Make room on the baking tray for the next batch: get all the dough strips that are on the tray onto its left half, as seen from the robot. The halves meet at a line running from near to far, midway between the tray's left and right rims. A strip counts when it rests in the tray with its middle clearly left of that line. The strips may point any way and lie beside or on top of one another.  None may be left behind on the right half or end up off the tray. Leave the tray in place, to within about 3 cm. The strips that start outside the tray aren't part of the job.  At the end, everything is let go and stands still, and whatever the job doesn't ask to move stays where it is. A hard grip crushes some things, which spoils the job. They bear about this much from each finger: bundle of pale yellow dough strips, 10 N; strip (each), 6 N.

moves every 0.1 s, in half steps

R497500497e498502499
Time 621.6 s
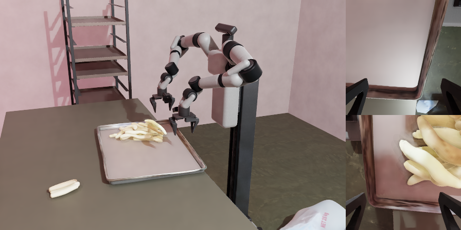C520 R485675745501600500407501463089e514587815 L514674658499600499593501536089e583587627

R489500490496500499500e496508500
R479502482494498498500e492518499
R469506476491496497500e488528498
R465510468489494496500e486538497
R455512466489496496500e484548496
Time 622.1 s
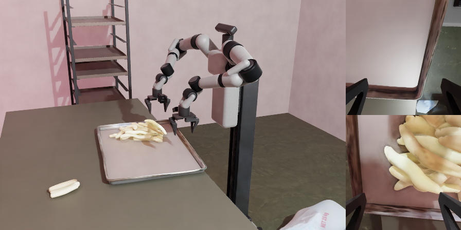C520 R477676740501600494408499461089e511593815 L514674658499600499593501536090e583587627

R450512467487496495500e486556497
R447514470485496494500e490562498
R446518478485496494500e494568498
R447522489488500493500e499572497
R446524501488502493500e504574500
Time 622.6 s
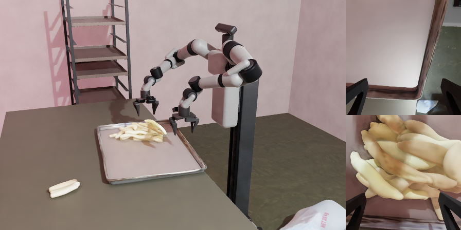C520 R460678734503598482408495460089e509609814 L514674658499600499593501536090e583587627

R448528515489504494500e513574500
R452534531492506493500e518572502
R463538544493506491500e525570503
R467538554495508492500e528566504
R475540561498510493500e531560503
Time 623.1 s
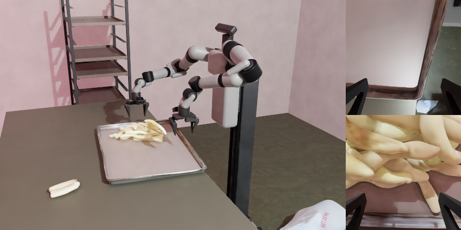C520 R448683742504597476406495466089e513624814 L514674658499600499593501536090e583587627

R486540561499510491500e531552503
R493536559499508491500e531544503
R497530554500506494500e526534503
R499524542500504496500e522524504
R504514525e515514501
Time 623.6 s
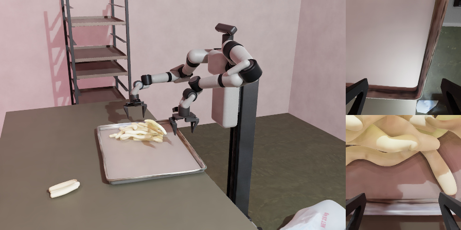C520 R444690756507597475404500473089e520634815 L514674658499600499593501536090e583587627

R503506510e506506500
hold
hold
hold
hold
hold
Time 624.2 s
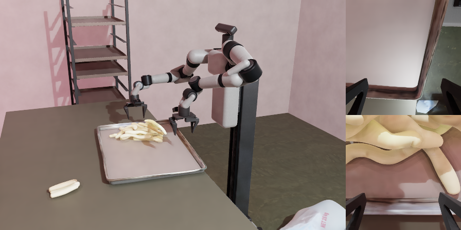C520 R444691757507597475404500473089e521634815 L514674658499600499593501536090e583587627

hold
R499510502 L488510474502502501500
R500524500 L479518447504502501500
R500534500 L476524425504500500500
R499524497e490482503 L492520452
R499524497e488480504 L491520456505500498500
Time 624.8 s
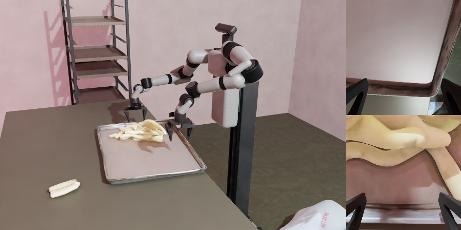C520 R445697757509596474404501472089e520635814 L508677647498600502594502533090e584587626

R492520504 L483522449506502500500e496500500
R490522505 L476526425504500500500e492504499
R494518500 L483516453
R500522494 L476512466506502502500
R497524497e493498495 L475520457508504501500
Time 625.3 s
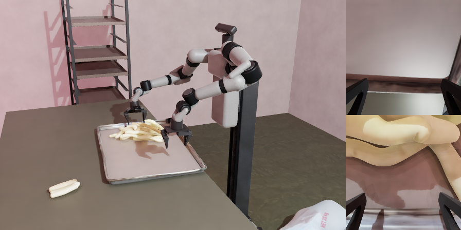C520 R444702758508597475404501473089e519635813 L503682634497600506595501532090e583588626

R498528499e493498495 L476528432506500500500
R496516499 L488520457
R494506500 L485520465504502500500
R496504494 L475522457506506500500
R497506497 L474526433504502500500
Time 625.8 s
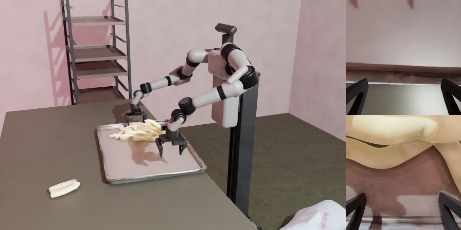C520 R445706758508597475404501473089e519635813 L498686622496599510595501531090e580593625

R499506497 L488522457
R501508496 L485522467506504500500
R501508496 L475522457508506501500
R501510496 L474528433
R501510498 L485524460503502499500
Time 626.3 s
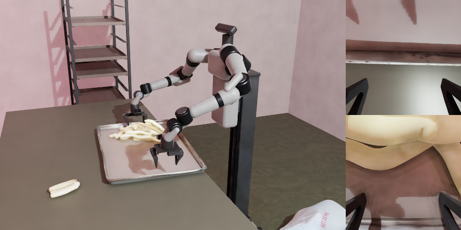C520 R444707757508597475404501473089e519635812 L493691605495599513595500530090e573602626

R503512497 L480534478506504500500
R503512497 L476542472506504500500
R503514497 L481546465504500500500
R503514497 L486548491
R503512497 L485544512
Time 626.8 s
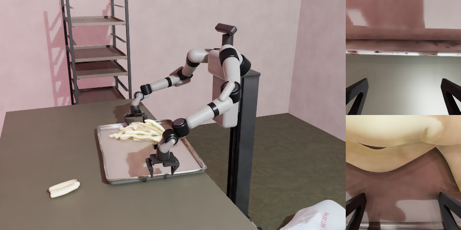C520 R445708757507597475404500473089e519636812 L488700599495599516596500528090e564612629

R505514498 L488538515
R505516498 L493530508
R507516498 L492522504
R507516498 L494514504
R507516498 L495508509
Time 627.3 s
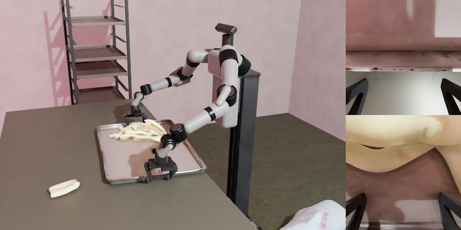C520 R444708757507597475404500473089e519636812 L487705600496599517596499528090e560616631

R507516498 L494504511
R507516498 L496504511
R510516497 L495504513
R509516499 L495504513
R509516499 L495504513
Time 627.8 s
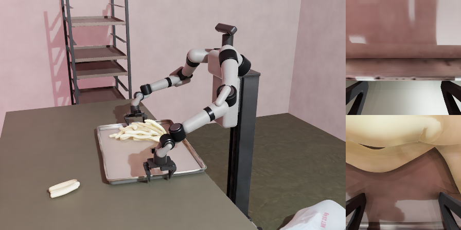C520 R444708757507597475404500473089e519636812 L485706603496599516596500528090e560616631

R510516497 L496504511
R509516499 L499504504
R509516499 L500502504
R509516499 L501502503
R509516499 L499502504
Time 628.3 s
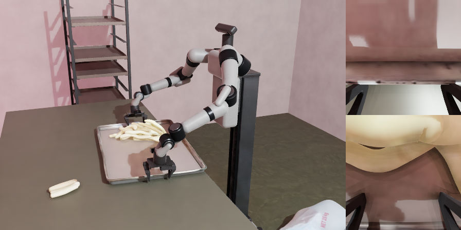C520 R444708757507597475404500473089e519636812 L485706603495599516596500528090e560616631

R510516497 L499502504
R507516498
R509516499
R507516498
R509516499
R509516499
R509516499
R509516499
R510516497
R506500496
R503484492
R506488483
R509494476
R510502472
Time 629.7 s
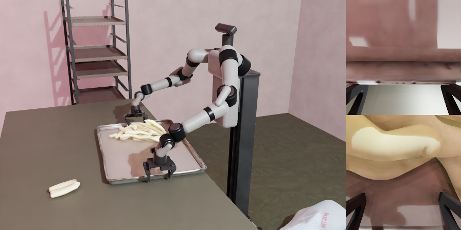C520 R445707755507597475404500473089e519636812 L485706603495599516596500528090e561616631

R509500465
R507498464
R506496466
R508494467
R509492463
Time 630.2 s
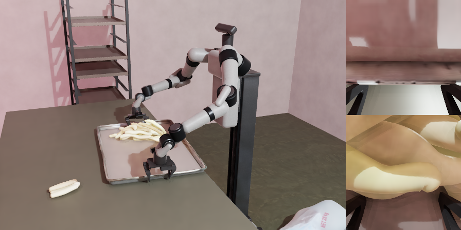C520 R447708749507597477404501474089e518638809 L485706603495599516596500528090e561616631

R511488453
R510486450
R512484445
R511482447
R513482443496498500500
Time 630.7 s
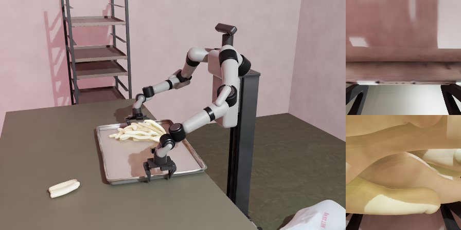C520 R449707745506597479403501475089e517639807 L485706603495599516596500528090e561616631

R515480437494496500500
R515480435491494501500e487498484
R514482439491494501500e485496484
R511484440493494502500
R509488441494494500500
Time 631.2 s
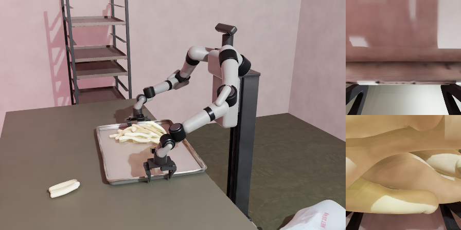C520 R451706736507598479403501474089e515639804 L486706603495599516596500528090e561616631

R510490440494494500500
R513490441494494500500
R517490438494494500500
R520492435492494497500 L499500504
R521494431492494497500 L499500504
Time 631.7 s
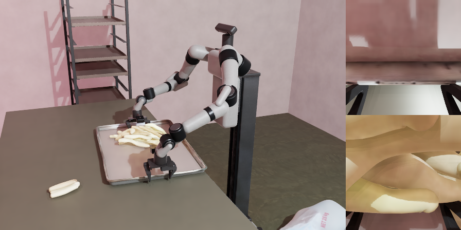C520 R450705728506598479404500473089e512640799 L486706602496599516596500529090e561616631

R522494429492492497500 L499500504
R525494426492492497500 L498500506
R525494426492492497500 L498500506
R527492427492492497500e486500469 L498500506
R528492429494494498500e486498469 L498500506
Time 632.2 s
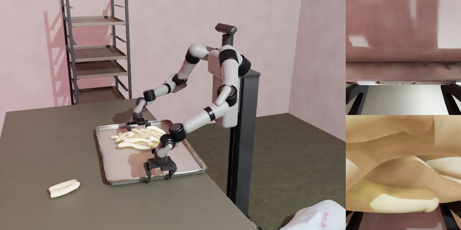C520 R452705719506598479404500471089e510641793 L486706602496599516596500529090e561616631

R530494430492496497500 L498500506
R529494428492496497500 L498500506
R529494428492494497500 L496500505
R532494426492494497500 L495500507
R535494423492494497500 L495502507
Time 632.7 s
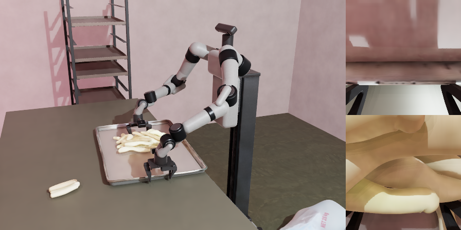C520 R454705709506598479404500471089e508641787 L486706602496599515596500529089e561616631

R536494426492494497500 L495500507
R539496425492494497500 L495500507
R541498424493494495500 L495502509
R541498424493492495500 L495502509
R544498422491492495500 L497502509
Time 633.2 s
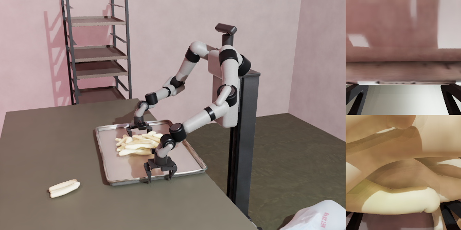C520 R455704700505598479404499472089e506642779 L486706601496599515596500529089e561616631

R546500423491492495500 L494502511
R547500424493492495500 L494502511
R547500426493492495500e496500458 L494502511
R545500429493494495500 L494502511
R542498432496494494500 L494500511
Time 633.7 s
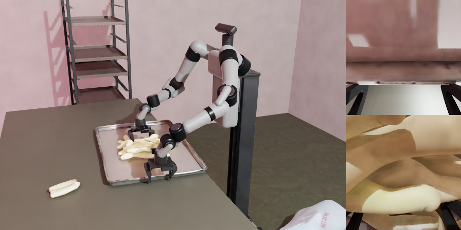C520 R459704689505597478404499471089e505642772 L486706601496599515596500529089e561616631

R540498432496494494500 L494502511
R541496430495494496500 L494502511
R543496431495494496500 L494502511
R542496432495492496500 L494502511
R540496432492492497500 L494500511
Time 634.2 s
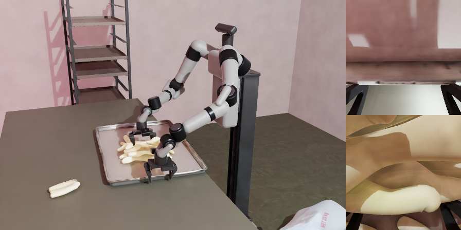C520 R461704680506598479404499471089e505642763 L486706601496599515596500529089e561616631

R541496430492494497500 L496502511
R540496432495494496500 L493502512
R541498434495494496500 L493502512
R542496432495494496500 L494502511
R533494468495494496500 L494500511
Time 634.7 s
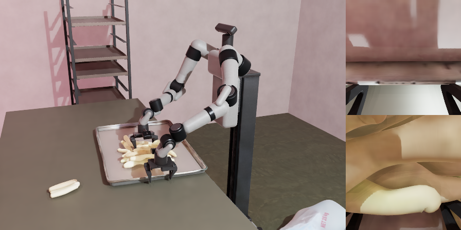C520 R464704670506597478404499471089e505641756 L486706601496599515596500529089e561616631

R523490500495492496500 L493502512
R507462539497494497500 L495502513
R493436566 L493502512
R478412566 L494502511
R479400552 L498502506
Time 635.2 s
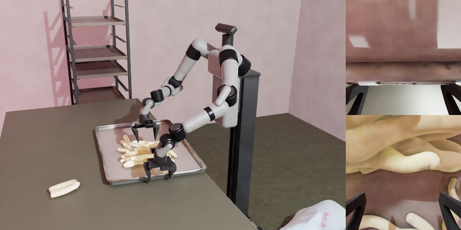C520 R466693677509597476406501467089e503638765 L485706602495599516596500528089e561616631

R488436526
R491476512
R499506508e495492507
R502508507
R497504508
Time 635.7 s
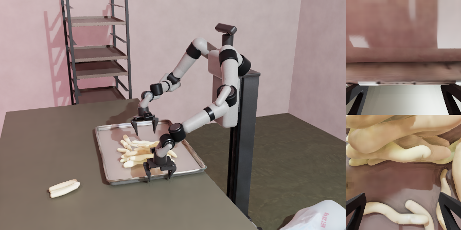C520 R465684680509597476406501467089e500634769 L485706603495599516596500528089e561616631

R494500504
hold
hold
hold
hold
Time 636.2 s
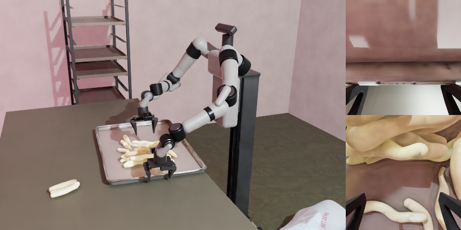C520 R464684680508597476405500468089e500633770 L485706603495599516596500528089e561616631

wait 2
R493506530504502501500
R487512559509502503500
R482518577511502504500
R489512552508502501500
R490510550508500501500e493472531
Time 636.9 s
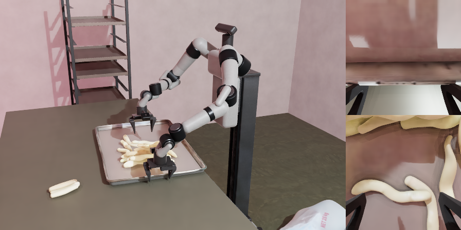C520 R461687693506598482405500470089e499631777 L485706603495599516596500528089e561616631

R489512558510500502500e492466538
R477512575511502506500
R483506551507502505500
R487510546508500503500
R487516553509498503500
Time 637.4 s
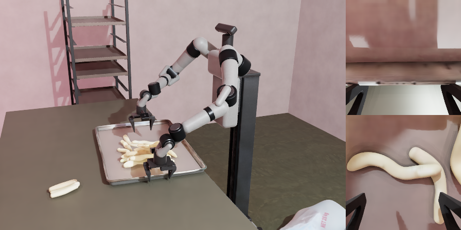C520 R458690707503599490404501471089e499627785 L485706603495599516596500528089e561616631

R483520568513500505500
R489514547509500503500e500480523
R496534522e504500508
R494554511
R498556510
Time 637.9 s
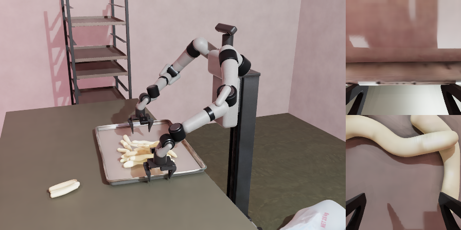C520 R455697717501600496404499472089e500625789 L485706603495599516596500528089e561616631

R509548499
R503534486
R503524475
R509520469
R511512459
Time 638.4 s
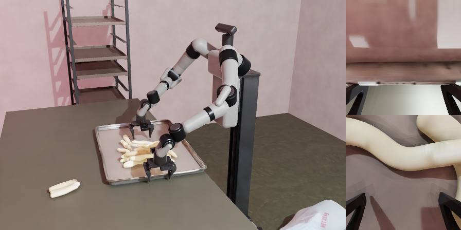C520 R456706716502600496404501472089e501630786 L485706603495599516596500528089e561616631

R512508457
R513506458
R512500457
R512498457
R512498457496500499500
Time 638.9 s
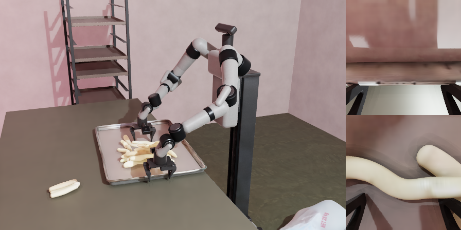C520 R459707707501600496404500472089e501633779 L485706603495599516596500528089e561616631

R512496455
R515498452
R518498451
R521498450
R522500453
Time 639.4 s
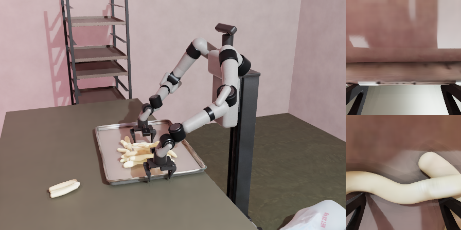C520 R460707699500600495404499473089e501634772 L485706603495599516596500528089e561616631

R522500453
R525500450497496497500
R530502443495494496500
R530502447495494496500
R524504458497496497500
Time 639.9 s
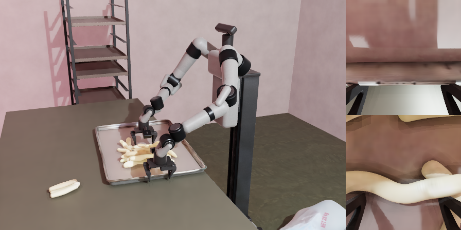C520 R461706691500600494404498473089e501634766 L485706603495599516596500528089e561616631

R523504462
R524504458497496497500
R528504453495494496500
R531504452495494496500
R530504454495494496500
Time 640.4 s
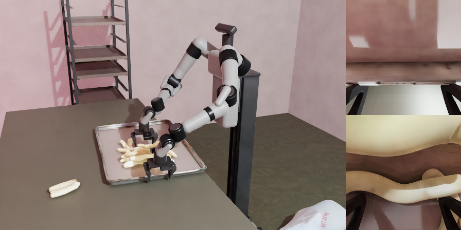C520 R463706684500600494404498474089e501635760 L485706603495599516596500528089e561616631

R529504457498494495500
R526504458498496495500
R526504458497496497500
R530504454495494496500
R533504452496494494500
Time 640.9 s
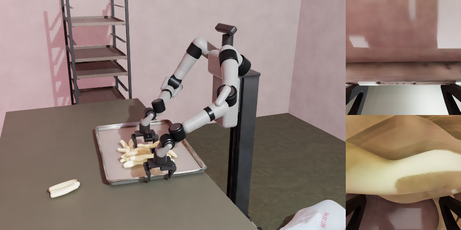C520 R463706679499600494403498474089e502635755 L485706603495599516596500528089e561616631

R532502454496496494500
R535500447491494495500
R537496441488492493500
R537492439484492492500
R541488430482492491500
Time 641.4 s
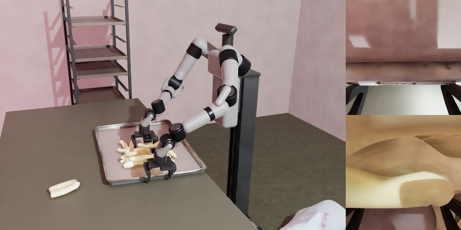C520 R463706676500600492403498476089e503635752 L485706602495599516596500529089e561616631

R542486426482490491500
R544486422482490491500
R538486431484492492500
R527486467488494493500
R519482501491492495500
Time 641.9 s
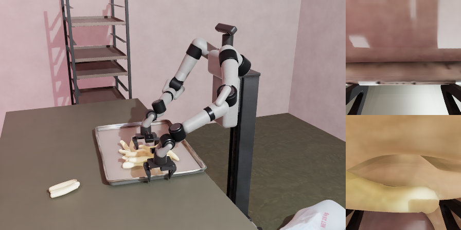C520 R467704668503599484403499474089e504636751 L485706602495599516596500529089e561616631

R509454533493492495500
R497432561497496497500
R484408560
R482400549
R490434520
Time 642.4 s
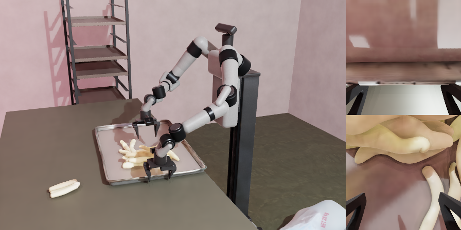C520 R466686678504598481404499472089e498630764 L485706602495599516596500529089e561616631

R496474505
R505504504
R508506503
R508504501
R508504501
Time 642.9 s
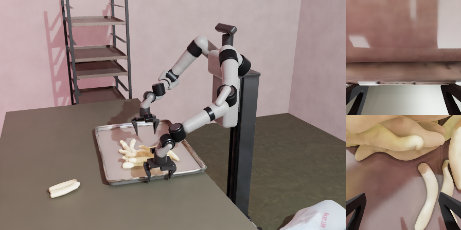C520 R465684679504598481404498472089e497629765 L485706602495599516596500529089e561616631

R506502500
hold
hold
hold
R475506516502496501480
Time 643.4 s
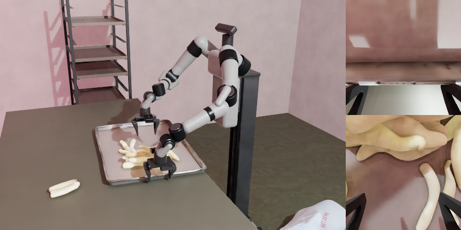C520 R466685679505598482404499471085e497629765 L485706602495599516596500529089e561616631

R450510533503492503480
R432512545503490503490
R450506533501494503500
R455504528501494503481
R447504529500490504481e491478514
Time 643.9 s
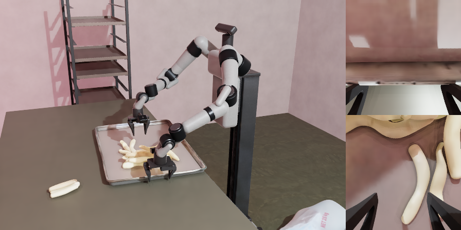C520 R455688687506599484407500464054e497627769 L485706602495599516596500529089e561616631

R432508541502490505490e490474515
R441500532502496507500
R446498525500494506481
R441502527500490506481
R428504539502492507489
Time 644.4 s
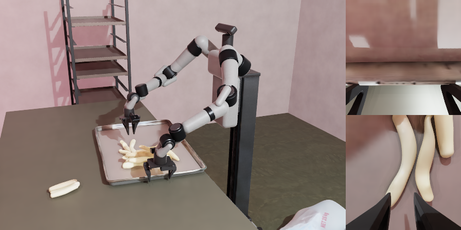C520 R442691695506599486410499457028e495624771 L485706602495599516596500529089e561616631

R449500528500494506500
R449502524500492506480
R440508529502490507480
R428512539502490507490
R453502517500492506500
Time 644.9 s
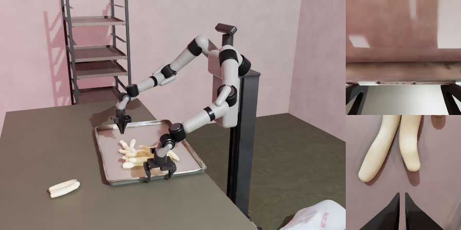C520 R429694706504599489412498452007e494622770 L485706602495599516596500529089e561616631

R474522497498496506500
R480546490496498505500
R489548494
R500542496
R499530485
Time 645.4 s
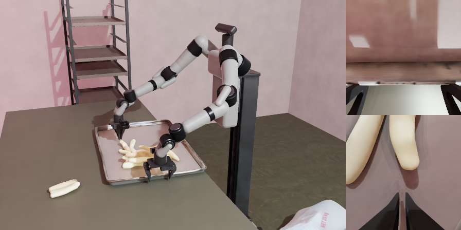C520 R426704707503599489413497451007e494625765 L485706602495599516596500529089e561616631

R503520474
R510516467
R514510462
R513506464
R512500466
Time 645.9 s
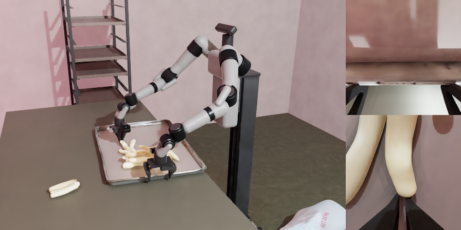C520 R429707701503599488413496451007e495626761 L485706602495599516596500529089e561616631

R514500462
R515498459
R522498453
R520498456
R520498456
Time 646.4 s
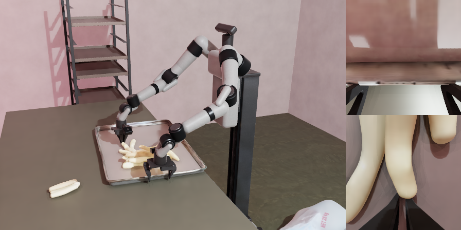C520 R432707695502599488412496452007e496627758 L485706602495599516596500529089e561616631

R520498456
R521498454
R521498454
R522498451
R512494473496494500500
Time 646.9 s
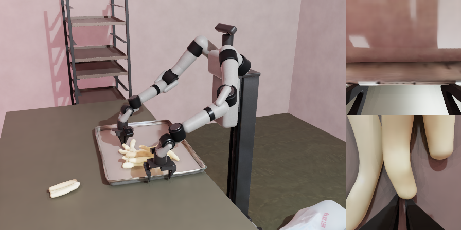C520 R433707692500600491412496454007e496627757 L485706602495599516596500529089e561616631

R500490494494492500500
R487458519494492498500
R471428543
R461396547
R465388543
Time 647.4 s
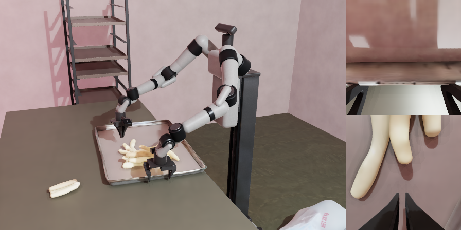C520 R430693698503599488413496450007e494623765 L485706602495599516596500529089e561616631

R480428520
R489472507
hold
R502504501
hold
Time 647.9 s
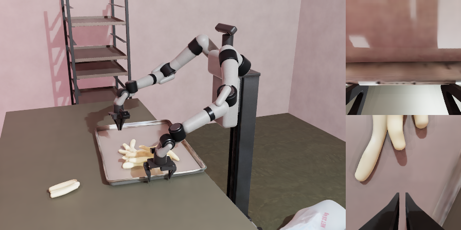C520 R428686700501599487413495450007e493620768 L485706602495599516596500529089e561616631

hold
R505506498502484501500
R511512498506468502500
R514512497508460503500
R510510495508460503500
R506506496507462505500
